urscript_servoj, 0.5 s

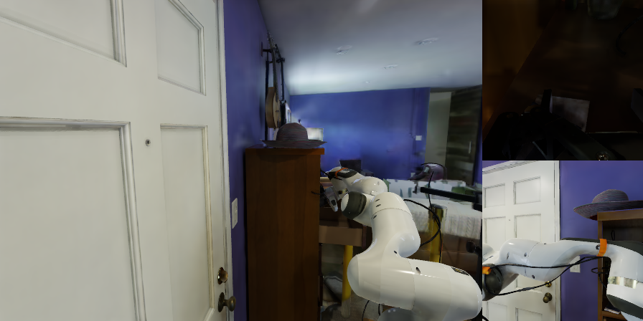R joints -83 65 20 -42 45 91 74, 657 427 -367, -41 80 -43, 89 46 1, 80. Camera -623 96 101, 87 47 -13, 47 -88 -3
servoj([-1.4474, 1.1411, 0.3575, -0.7263, 0.7772, 1.5846, 1.2874])
rq_move(21)

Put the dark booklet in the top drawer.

servoj([-1.4180, 1.1471, 0.3704, -0.7146, 0.7853, 1.5914, 1.2625])
rq_move(20)
